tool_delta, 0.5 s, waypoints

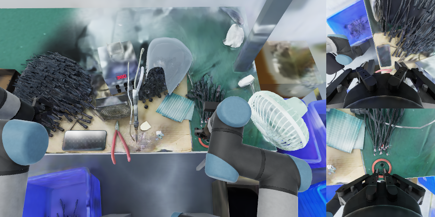R 170 715 216, 0 100 7, 100 0 -8, 14. L -353 592 197, 17 98 -4, 16 1 99, 85. Camera 748, 0 91 42, 100 0 0

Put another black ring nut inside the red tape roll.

R499500507500500500515 L500500500500500500501
